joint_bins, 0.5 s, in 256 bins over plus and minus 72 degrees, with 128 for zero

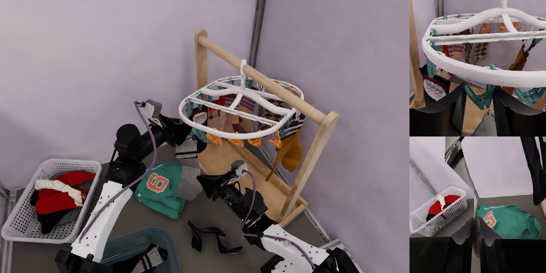R joints 16 55 22 47 -6 25, 330 -181 277, 90 36 22, 43 -81 -40, 4. L joints -41 130 141 0 28 -19, 436 -176 433, 36 -92 17, -92 -31 24, 32. Camera -121 -16 1013, 62 -24 -74, -38 -93 -1

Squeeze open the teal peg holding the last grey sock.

146 138 131 130 136 154 0 125 127 128 125 120 128 127
